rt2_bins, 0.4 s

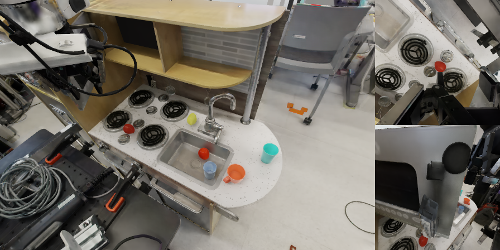R 434 42 329, 4 11 -99, -75 66 4, 51. Camera 287 -381 602, 50 41 -76, 55 -83 -9

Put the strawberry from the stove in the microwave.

0 151 135 91 144 117 166 106
